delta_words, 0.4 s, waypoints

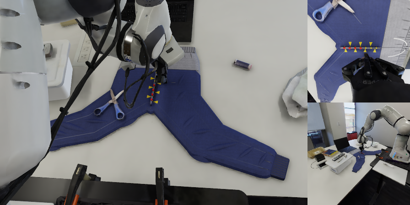R -71 818 589, 0 100 0, 15 0 99, 1. Camera 850, -11 85 52, 99 13 0

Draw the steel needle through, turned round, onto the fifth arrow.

R left 1 up 1 near 3 tipaway 0 open 15
